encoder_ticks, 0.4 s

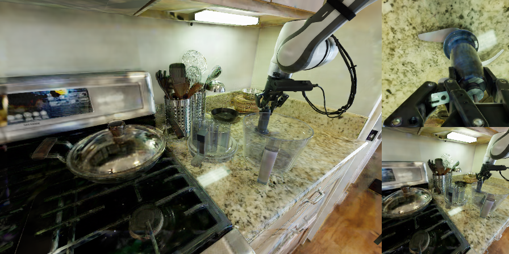R joints -13 20 5 -121 -8 151 23, 616 -98 103, 16 -6 -99, 42 91 1, 40. Camera 199 507 365, 78 -42 -46, -47 -88 0
1898,2279,2100,676,1957,3763,2304,40

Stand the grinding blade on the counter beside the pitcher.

1908,2288,2092,685,1948,3764,2312,0
